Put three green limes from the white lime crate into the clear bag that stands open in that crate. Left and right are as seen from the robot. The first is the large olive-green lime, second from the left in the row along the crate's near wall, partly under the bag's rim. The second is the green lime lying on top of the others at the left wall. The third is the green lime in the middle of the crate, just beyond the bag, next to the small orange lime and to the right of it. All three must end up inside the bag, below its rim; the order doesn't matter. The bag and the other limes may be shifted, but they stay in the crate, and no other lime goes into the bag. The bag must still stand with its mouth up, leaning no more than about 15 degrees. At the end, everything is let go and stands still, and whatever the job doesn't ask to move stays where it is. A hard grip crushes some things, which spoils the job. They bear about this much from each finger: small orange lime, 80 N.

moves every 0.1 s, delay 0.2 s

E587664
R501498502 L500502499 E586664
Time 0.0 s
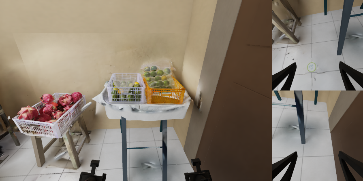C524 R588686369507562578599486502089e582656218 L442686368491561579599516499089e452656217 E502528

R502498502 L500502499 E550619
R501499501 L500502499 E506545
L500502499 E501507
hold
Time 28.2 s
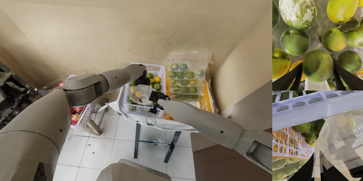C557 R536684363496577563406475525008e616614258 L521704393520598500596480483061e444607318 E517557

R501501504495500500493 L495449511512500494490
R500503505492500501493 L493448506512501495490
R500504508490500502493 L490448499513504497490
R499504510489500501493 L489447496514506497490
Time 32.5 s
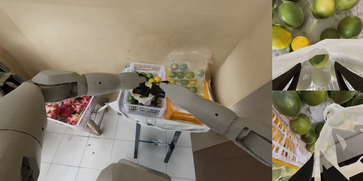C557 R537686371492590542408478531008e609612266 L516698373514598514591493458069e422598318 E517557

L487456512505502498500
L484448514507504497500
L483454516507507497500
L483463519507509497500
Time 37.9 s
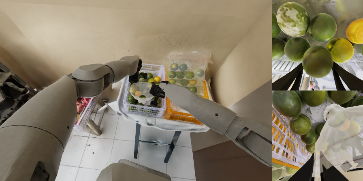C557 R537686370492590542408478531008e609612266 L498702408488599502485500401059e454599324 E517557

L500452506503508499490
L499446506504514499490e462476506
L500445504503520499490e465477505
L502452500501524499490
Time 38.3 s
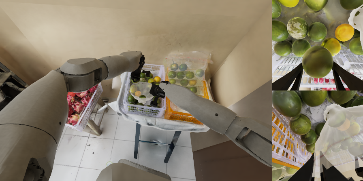C557 R537686370492590542408478531008e609612266 L502689406489599503477500403059e445593327 E517557

L500460492499528500490
L500463488498530500490
L498470484498530500490
L497477484499530501490e476493495
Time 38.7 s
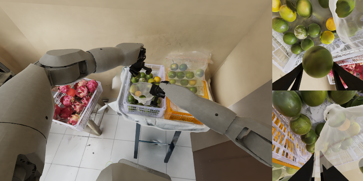C557 R537686370492590542408478531008e609612266 L504671402493600505438500421059e433584328 E517557

L496486480498529502490e479500493
L496496474496529502490
L495501469494529502490
L495498471495528503490
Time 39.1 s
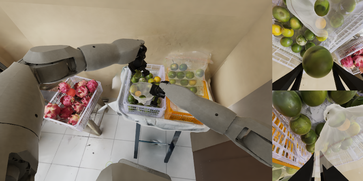C557 R537686370492590542408478531008e609612266 L504664396493600506413497450059e426581328 E517557

L496494477496524502490e487503493
L498491481496522501490e489505494
L498497484496516500490
L494502486497511502490
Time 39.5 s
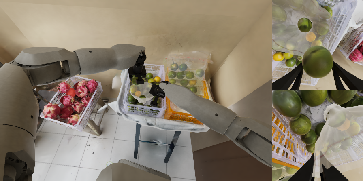C557 R537686370492590542408478531008e609612266 L504665383491600501401491488059e421581326 E517557

L495500495499504501490
L497498500
L499497503
L498496503
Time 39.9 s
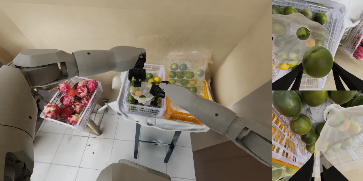C557 R537686370492590542408478531008e609612266 L503666378490599498401490501059e419582325 E517557

L498497503
L499497502
L500498501
L500498501
L500498501
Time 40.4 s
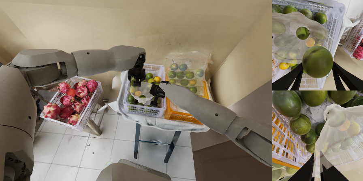C557 R537686370492590542408478531008e609612266 L502665379490599498400490501059e419582325 E517557

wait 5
L502505499
L503511498499501501490
L507523494
L510532492498501502490
L512538487498501502490e519526495
L512537486498501502490e518528494
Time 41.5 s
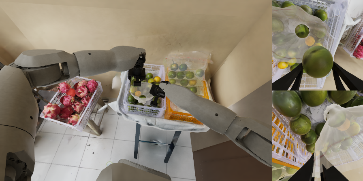C557 R537686370492590542408478531008e609612266 L503668380489599499401489500059e421583325 E517557

L510535486
L508532488499500502490
L508528490
L510526491499500501490
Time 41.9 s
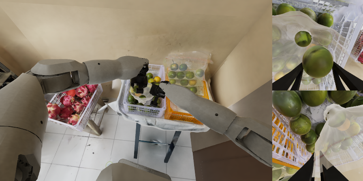C557 R537686370492590542408478531008e609612266 L506682376487599498401487502059e427592323 E517557

L508521491
L506516493500501501490e509513494
L503509494500501501514e505510495
L502506494499500501507
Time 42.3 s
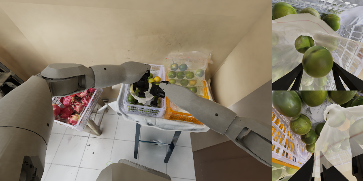C557 R537686370492590542408478531008e609612266 L509690375485599498401485502059e431596322 E517557

L501503495499500501506
L501502497
L500502497
L500502497
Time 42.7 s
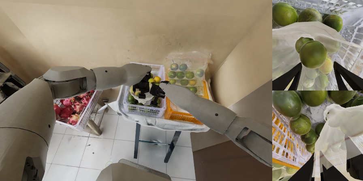C557 R537686370492590542408478531008e609612266 L509692374485599498401485502066e432598321 E517557

L500496499
L498489501
L495480503499500499500
L495472505
L490462507501501498500
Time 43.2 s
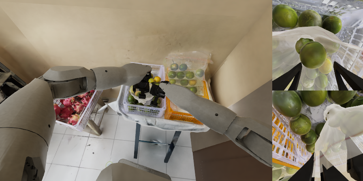C557 R537686370492590542408478531008e609612266 L510690373485599497401485502066e431597322 E517557

L489456506501502497500
L491460502500503496500
L492467503500503497500
R500499502498500500493 L496477493500504496500
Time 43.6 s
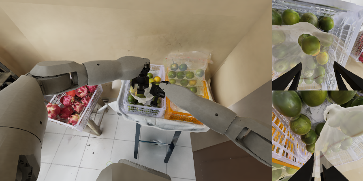C557 R537686370492590542408478531008e609612266 L508676374488599497401488504066e425592322 E517557

R500499503496500500493 L499484484500506496500
R500497508493500500493 L500489477500507496500
R501496511491500500493 L499492474499506496500
R501496514488500500493 L499496477499504496500
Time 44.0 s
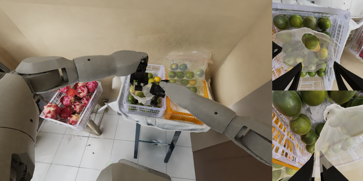C557 R537686372492592538408479532008e607611269 L507666370494600498401495512066e417587322 E517557

R501496515487500501493 L499500481499502497500
R501497516487500501493 L501507485499500497500e492508492
R501497517487500500493 L501511487e495510492
R500498516488500500493 L501516486499500498500
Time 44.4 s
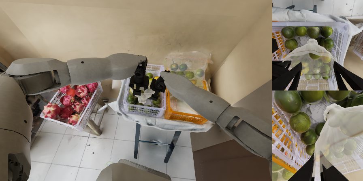C557 R538686376490597523408483535008e600608275 L508665363499600497401499516066e413587320 E517557

R499499514489500500493 L501517486499500498500
R498499510493501500493 L501513491
R499499507495501500493 L500510494
R499500504 L500505497
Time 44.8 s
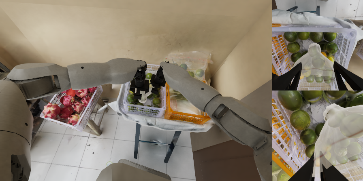C557 R538686382490599506408488537008e589605283 L509670359502600497401503515066e412590317 E517557

R500499502 L500502499
R498499501 L499500499
hold
L500514498
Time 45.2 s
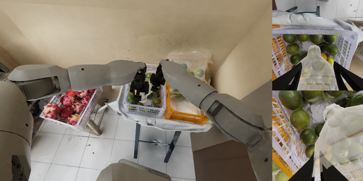C557 R538686383490599503408490537008e585604285 L509672358502600497401503515066e412592317 E517557

L501528496
L501547492
L503557489
L505557490499501502500
Re505494502 L506553491
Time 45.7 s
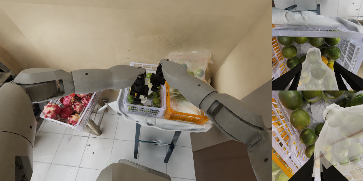C557 R538686383490599503408490537008e585603285 L509684358503600498401503515066e414596316 E517557

Re505493502 L507541494500500501500
R502499500 L505534495
L502524497
L500518498
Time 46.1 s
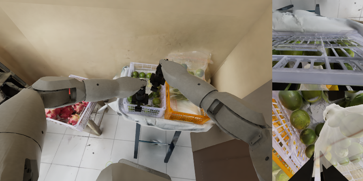C557 R538686383490600503408490538008e585602286 L511703355501600497401501516066e421604313 E517557

L500511498e505509495
L500508498e504508495
L499507496
Re504494502 L499503497
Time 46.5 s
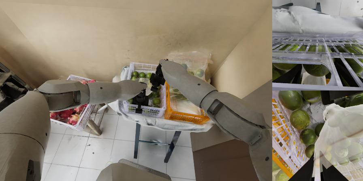C557 R538686383490599503408490538008e586602286 L511709356501600498401502515066e424607312 E517557

Re503495502 L500501498500501501460
L500500498500501501460
L500500498500501501460
L500500498499501500460
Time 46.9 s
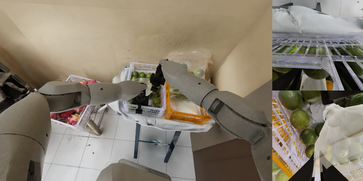C557 R538686383490599503408490538008e586601286 L511710356501600498401501514064e424608312 E517557

L500500499499501500460
L500493500
L499485502
L499473504
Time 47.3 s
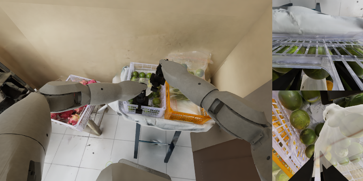C557 R538686383490599503408490538008e586601286 L511710356500600498401501515064e424608312 E517557

L501462504
L500449505
L499442506500500498490
Re503493503 L498439508501499497490
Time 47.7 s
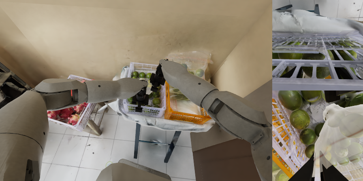C557 R538686383490599503408490538008e586601286 L511701355499600497401499516064e421605313 E517557

Re504493503 L497441509501499497490
R501498498503500499493 L496445509501498497490
R500498495505500500493 L496448508501496497490
R502499490509500500493 L497457507501495498490e487488499
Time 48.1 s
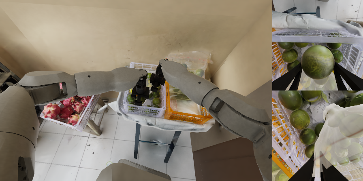C557 R538686383490599503408490537008e588600287 L510680356502600496401502516064e415597315 E517557

R501499486512500500493 L497465507500494498490e491492499
R503501483514501499493 L499480505500494498490
R502501481515500500493 L500490503499495498490
R502502481514500500493 L500493505499494498490
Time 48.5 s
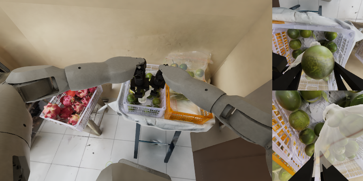C557 R537685379491598517408486535008e598602281 L510665359505600497401505509064e411592316 E517557

R503503481513500499493 L501493506499494498490
R503502486509500499493 L500493509500494498490
R501502490506500500493e509509485 L500493509500494498490
R502501495503500499534e503509490 L501494509500493499490
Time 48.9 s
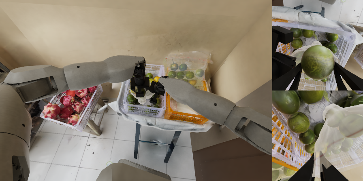C557 R536686372492593537408479532008e608605273 L510664360507600496400507502064e410592316 E517557

R502502495500500499534 L501495509500493499490
R500499499500500500525 L502496508500494498490
R501494504501500501506 L503496508499494497490
R502484500 L507497507499493497490
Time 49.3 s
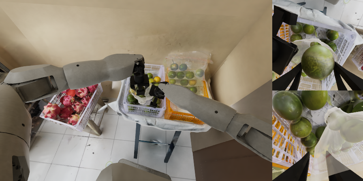C557 R536688369493591540407479531037e610608269 L510663363508600496401508494064e410592316 E517557

R503475495 L510499508500493497490
R504464491 L514500506500493497490
R504459490 L516500506499492497490
R515463502 L517500506499492496490
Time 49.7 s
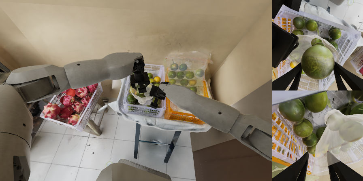C557 R537683365492592539407479531039e614606268 L512663366511599497402510483064e412593316 E517557

R526470515501502501500 L517500507500493496490
R548475535502504502500e514486499 L515500505500494497490
R563477548503506503500 L514500504500495497490
R560483546502506502500 L512499503500496497490
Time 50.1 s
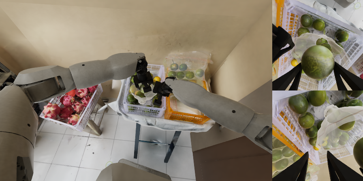C557 R542672367491591540408477532039e620602267 L517665368515599497404514475064e415595317 E517557

R549487537502505501500 L509498503500497498490
R522490521 L505497503
R502493507 L503495503
R495496501 L502495502
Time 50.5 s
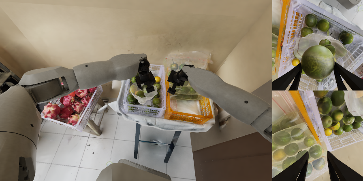C557 R565667383494590543411475539039e623598267 L520666368517599498406515471064e418596317 E517557

R496497500 L502495502
R496497501 L501496502
R496497501 L501496502
R497497501 L501497502
R498497501 L500498501
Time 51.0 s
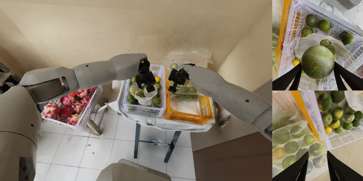C557 R566667384493590544411474539039e623598267 L521665368517599498406516470064e418596317 E517557

R498498500 L500498500
R499498500
hold
hold
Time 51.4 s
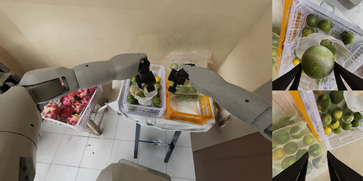C557 R565667384492590544411474538039e623598267 L521665368518598498406516470064e418597317 E517557

hold
L503506500500501499490
L505514500500502498490
L506526500500503498490
L508534497500504498490
L508533495499503499490
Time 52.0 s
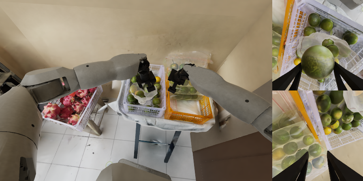C557 R565667384492590544411474538039e623598267 L523667370521598498406519470064e419598317 E517557

L507528495
L505522497
L505518499
L503514498
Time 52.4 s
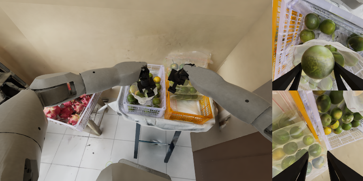C557 R565667383492590544411474538039e623598267 L524681368522598496406520472064e422602315 E517557

L502512497
L501506498500501500514
L501502498500501500510
L501500498500501500509
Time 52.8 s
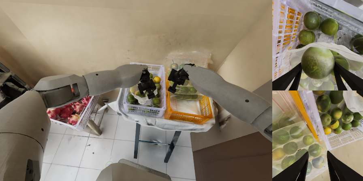C557 R565666384492590544411474538039e623598267 L526686368522598497406520473064e424604315 E517557

hold
hold
hold
L500492499
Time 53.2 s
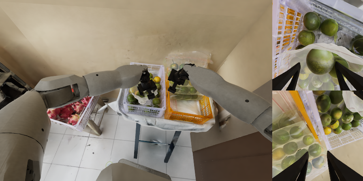C557 R565666384492590544411474538039e623598267 L526686368522597497406520473072e424604315 E517557

L498484500
L496472502
L493462505
L490461509502500501500
L489465510
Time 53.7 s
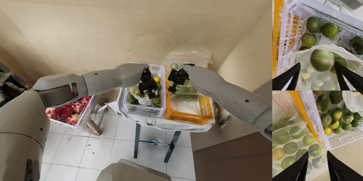C557 R565666384492590544411474538039e623598267 L527679367522597496405521475072e423603315 E517557

L488469513501501505500e497489505
L487470516501503508500e502489508
L491475516502503506500
L494480516502503505500
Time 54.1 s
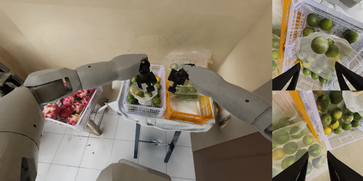C557 R565666384492590544411474538039e623598267 L522666371517598497404516476072e420598317 E517557

L497490508501502503500
L499496503
hold
hold
